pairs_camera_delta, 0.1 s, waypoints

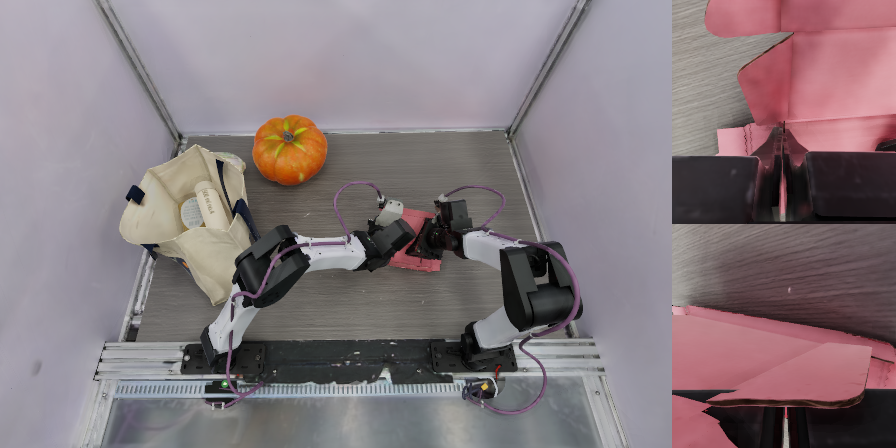R 211 74 1040, -40 3 92, 84 40 35, 0. L 125 45 1047, 17 -33 93, 97 21 -10, 1. Camera 962, -2 -50 -87

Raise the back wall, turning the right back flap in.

R: position x=+10 y=+14 z=+6 rotation rx=-3.0 ry=+2.8 rz=-1.3 | L: position x=+5 y=+2 z=+3 rotation rx=+0.0 ry=+0.8 rz=-0.8 grip=-1
